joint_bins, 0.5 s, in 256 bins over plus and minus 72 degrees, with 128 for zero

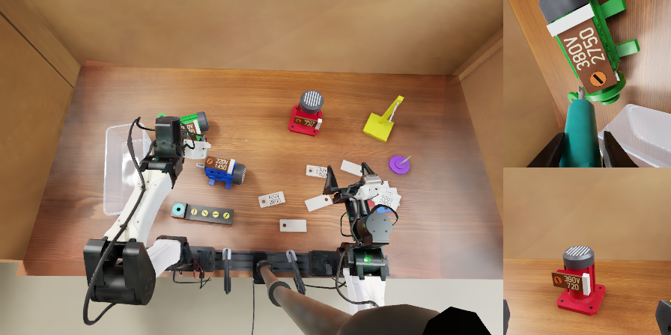R joints 0 1 2 1 -9 3, 242 -223 224, 99 15 3, 16 -99 -7, 95. L joints -2 71 43 -17 -14 100, 352 282 172, 70 22 -68, -72 18 -67, 22. Camera -37 23 930, 36 2 -93, 4 -100 -1

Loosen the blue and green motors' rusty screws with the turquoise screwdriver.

128 128 128 128 128 128 255 128 128 127 128 129 129 0
